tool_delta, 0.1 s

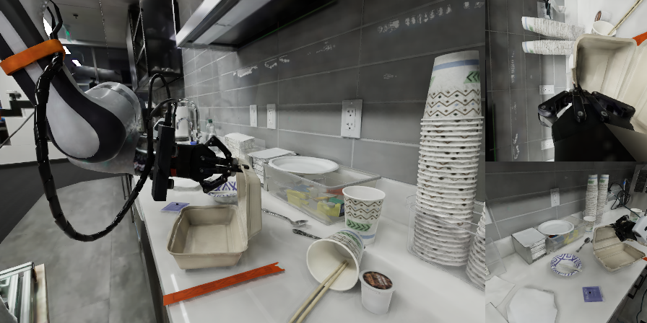R -4 135 523, 97 19 13, -19 98 -4, 4. Camera 314, -1 22 97, 100 3 0

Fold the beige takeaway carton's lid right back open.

R494493529497499501496
